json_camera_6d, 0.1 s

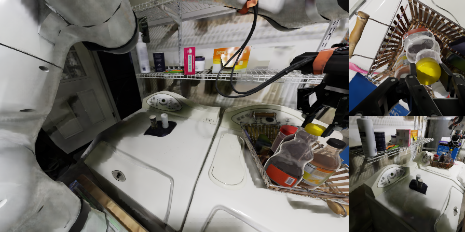R 367 31 285, 6 86 51, -27 -47 84, 37. Camera 441, -6 -86 -51
{"arm": {"position": [0.367, 0.031, 0.285], "rotation": [-0.960, 0.190, -0.205, -0.273, -0.474, 0.837], "gripper": 0.037}}

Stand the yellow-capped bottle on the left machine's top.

{"arm": {"position": [0.366, 0.024, 0.281], "rotation": [-0.960, 0.191, -0.205, -0.273, -0.474, 0.837], "gripper": 0.000}}
